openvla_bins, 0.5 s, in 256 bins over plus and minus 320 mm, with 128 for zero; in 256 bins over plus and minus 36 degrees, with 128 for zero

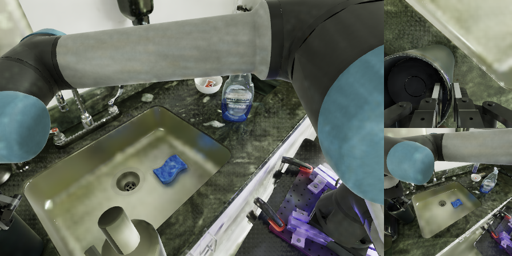R -347 164 414, -9 72 69, 100 9 3, 11. Camera 576, -1 -72 -69

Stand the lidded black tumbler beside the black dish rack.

128 129 129 128 128 128 151
